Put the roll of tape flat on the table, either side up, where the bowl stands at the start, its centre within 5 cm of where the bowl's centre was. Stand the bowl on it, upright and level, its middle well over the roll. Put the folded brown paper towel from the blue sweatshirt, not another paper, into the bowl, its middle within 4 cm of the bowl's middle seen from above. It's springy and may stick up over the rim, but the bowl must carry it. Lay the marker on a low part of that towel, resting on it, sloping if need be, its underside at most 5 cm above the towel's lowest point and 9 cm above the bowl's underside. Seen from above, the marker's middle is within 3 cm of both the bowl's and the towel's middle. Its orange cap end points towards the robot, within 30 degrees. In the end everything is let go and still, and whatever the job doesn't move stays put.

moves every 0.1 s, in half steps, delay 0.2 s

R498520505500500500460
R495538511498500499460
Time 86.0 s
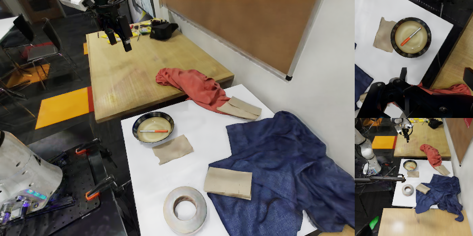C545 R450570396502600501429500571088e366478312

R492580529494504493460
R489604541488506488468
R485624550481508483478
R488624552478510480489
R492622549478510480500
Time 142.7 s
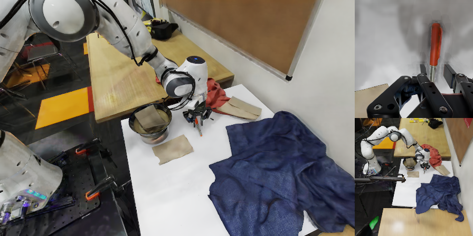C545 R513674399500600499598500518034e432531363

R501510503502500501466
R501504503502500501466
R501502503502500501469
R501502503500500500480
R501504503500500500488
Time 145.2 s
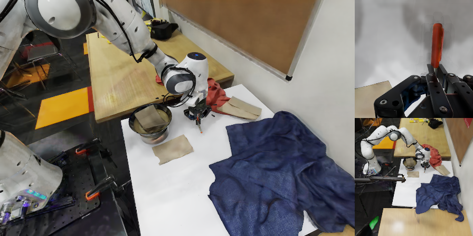C545 R513670399499600500598501518012e431528363

hold
R500482500
R500464500
R486424498502478501490
R471402496504454502490
R449400491505432502490
R439412489505416502490
R425434487505412504490
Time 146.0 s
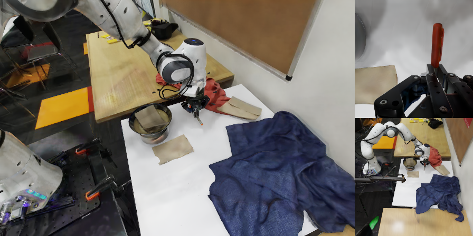C545 R509654399499600501591501541012e426516359

R417440490505412504490
R407450488504412506490
R405456487504412506490
R400470485504412506490
R400480485502412505490
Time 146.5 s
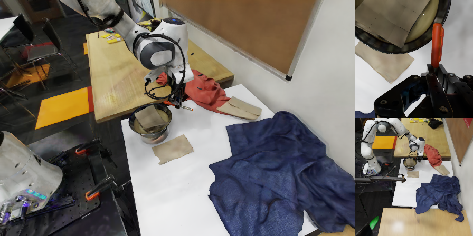C545 R489637396494600501532501595012e416498346

R395498485500412504490
R399510486500412504490
R415540489500432504490
R432564490501452503490
R469578495500476500490
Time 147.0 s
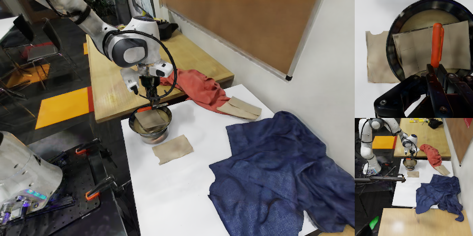C545 R462636393490599494454501589012e406490340

R491578500500494500490
R509556504
R507542505
R503526503
R503522503
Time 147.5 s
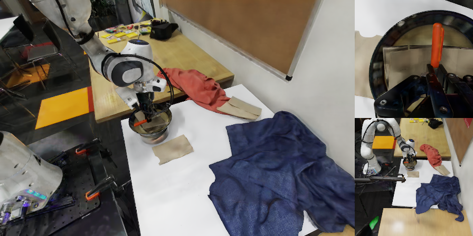C545 R456653391489599492441500581012e412495345

R505512502
R504504502
hold
hold
hold
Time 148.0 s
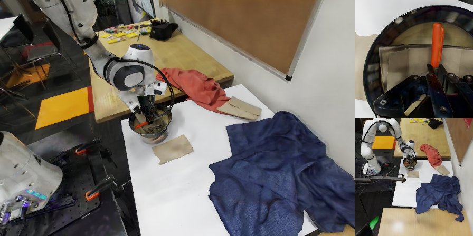C545 R456656391490599492441500580012e415497347

hold
hold
hold
hold
hold
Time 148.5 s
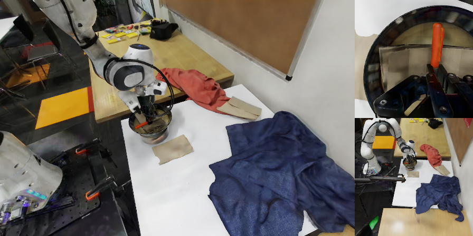C545 R456656391490599492441500580012e415497347

R502500501500500500515
R502500501502500501515
R502500501502500501515
R500500500500500500506
R497480501
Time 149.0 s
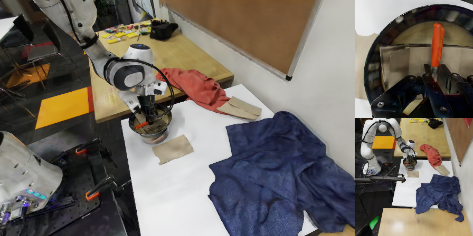C545 R456656392490599493441500581024e414497347

R497462501
R497416497
R492388494
R489380491502500501540
R487390490502500501540
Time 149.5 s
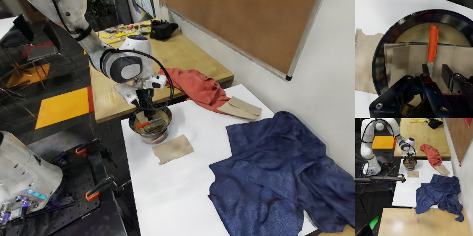C545 R456645392491599492441501581027e409492343

R491428492501500503540
R493452495499498502540
R496482498499498502539
R498496499500500500529
R500500500500500500519
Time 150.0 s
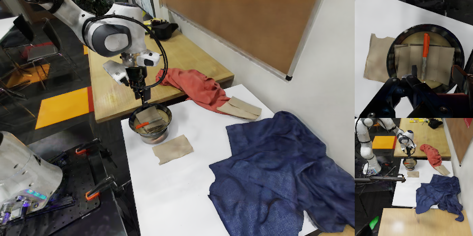C545 R454624390490599493440500580064e394483333

R500500500500500500510
hold
hold
hold
hold
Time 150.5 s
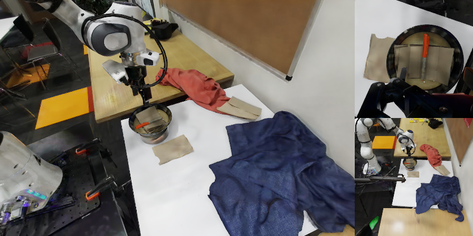C545 R454624390490599493440500580088e394483332

hold
hold
hold
hold
hold
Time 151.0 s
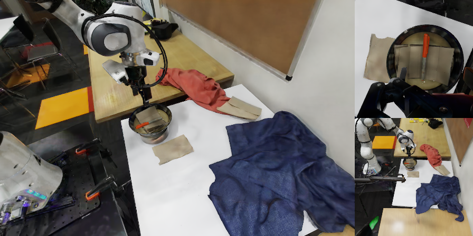C545 R454624390490599493440500580088e394483332

hold
hold
hold
hold
hold
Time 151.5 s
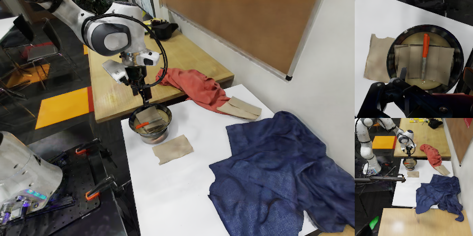C545 R454624390490599493440500580088e394483332

hold
hold
hold
hold
hold
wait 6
done
